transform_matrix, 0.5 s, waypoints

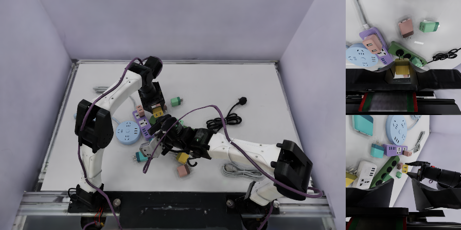R 256 41 170, 52 59 -63, 46 42 78, 55. L 376 76 109, 17 -14 -97, 28 -94 19, 41. Camera -162 -4 934, 52 1 -85, 1 -100 -1
right matrix: -0.721 0.463 0.516 0.256 0.691 0.424 0.586 0.041 0.053 0.779 -0.625 0.170; gripper: 0.055
left matrix: 0.944 0.282 0.175 0.376 0.307 -0.942 -0.139 0.076 0.125 0.185 -0.975 0.109; gripper: 0.041

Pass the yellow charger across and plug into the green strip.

right gripper: 0.054
left matrix: 0.941 0.330 0.081 0.331 0.340 -0.909 -0.241 0.058 -0.006 0.254 -0.967 0.138; gripper: 0.000
